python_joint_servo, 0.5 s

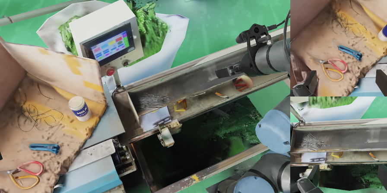R joints -75 -53 -115 -72 84 13, 376 -397 463, 50 1 -87, -1 -100 -2, 88. L joints -46 -54 -110 -85 70 40, 377 382 473, 48 -3 -88, -2 -100 2, 88. Camera 87 31 1062, 44 -19 -88, -39 -92 0
right.servo_j([-1.312, -0.934, -2.001, -1.262, 1.462, 0.233])
right.gripper.move(0.088)
left.servo_j([-0.805, -0.945, -1.923, -1.488, 1.217, 0.705])
left.gripper.move(0.088)

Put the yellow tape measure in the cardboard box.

right.servo_j([-1.658, -1.025, -2.330, -0.670, 1.621, -0.038])
